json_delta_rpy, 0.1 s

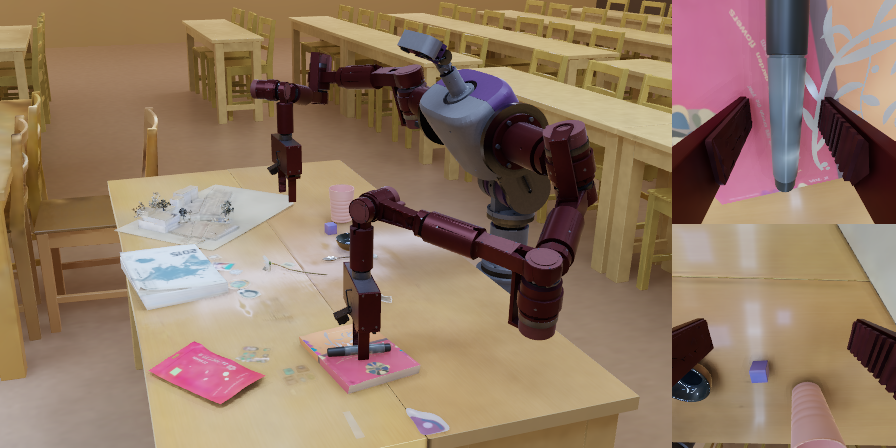R 383 -406 127, -1 0 -100, 0 -100 0, 92. L 457 363 34, 0 0 -100, -17 -98 0, 44. Camera 987 1680 820, -32 -88 -34, -94 34 0

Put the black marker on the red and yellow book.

{"left": {"position": {"x": -0.4, "y": 0.1, "z": 11.2}}}
